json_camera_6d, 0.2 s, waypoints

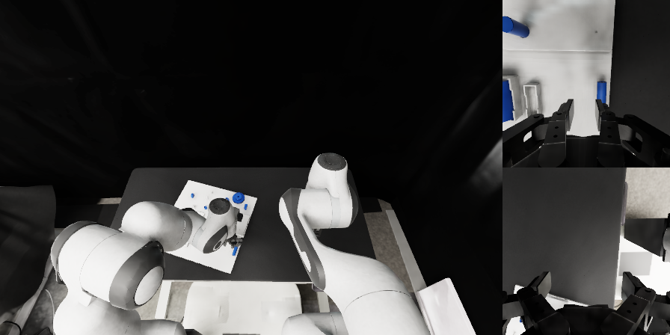R 202 185 890, 2 61 79, 0 79 -61, 85. L -95 325 1105, 2 61 79, 95 22 -20, 27. Camera 1132, -2 -62 -79
{"right": {"position": [0.202, 0.185, 0.890], "rotation": [1.000, -0.013, -0.017, 0.000, 0.790, -0.613], "gripper": 0.085}, "left": {"position": [-0.095, 0.325, 1.105], "rotation": [0.297, -0.759, 0.579, 0.955, 0.222, -0.199], "gripper": 0.027}}

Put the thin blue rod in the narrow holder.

{"right": {"position": [0.202, 0.185, 0.890], "rotation": [1.000, -0.013, -0.017, 0.000, 0.790, -0.613], "gripper": 0.085}, "left": {"position": [-0.084, 0.329, 1.105], "rotation": [0.297, -0.760, 0.579, 0.955, 0.222, -0.198], "gripper": 0.027}}
